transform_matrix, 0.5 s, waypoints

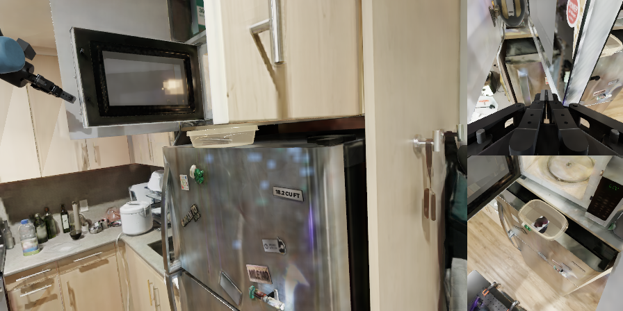R 357 366 105, 82 -18 -54, -21 -98 1, 1. Camera 228 -558 -29, 62 78 -10, 77 -63 -8
matrix: 0.527 -0.207 0.824 0.357 -0.106 -0.978 -0.178 0.366 0.843 0.007 -0.538 0.105; gripper: 0.001

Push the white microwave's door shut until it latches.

matrix: 0.486 -0.257 0.835 0.403 -0.125 -0.966 -0.225 0.368 0.865 0.005 -0.501 0.105; gripper: 0.000
